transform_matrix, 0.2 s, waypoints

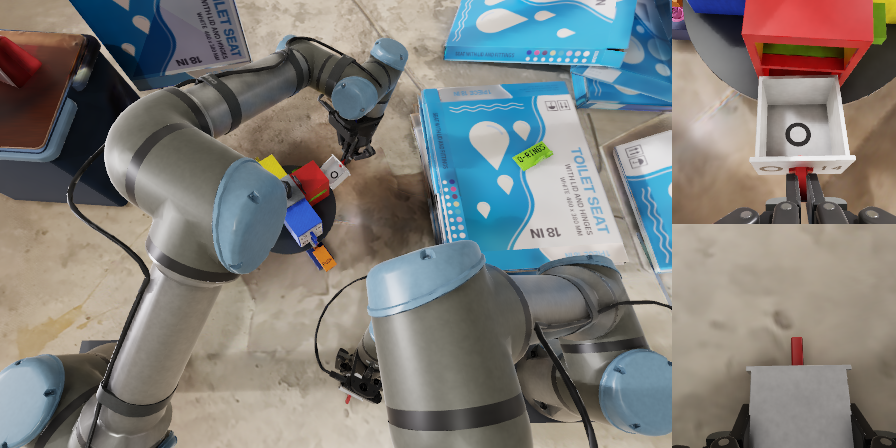R -19 -52 20, -41 20 -89, 43 90 0, 60. L 546 -35 131, -24 27 -93, 76 65 -1, 8. Camera 75 7 945, 33 -1 -94, -1 -100 1
right matrix: -0.803 0.430 -0.413 -0.019 0.383 0.903 0.197 -0.052 0.457 0.000 -0.889 0.020; gripper: 0.060
left matrix: -0.600 0.764 -0.238 0.546 0.714 0.645 0.271 -0.035 0.361 -0.007 -0.933 0.131; gripper: 0.008

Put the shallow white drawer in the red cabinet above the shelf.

right matrix: -0.802 0.430 -0.413 -0.019 0.383 0.903 0.196 -0.053 0.458 -0.001 -0.889 0.020; gripper: 0.019
left matrix: -0.600 0.764 -0.238 0.545 0.714 0.646 0.272 -0.033 0.361 -0.007 -0.933 0.131; gripper: 0.000
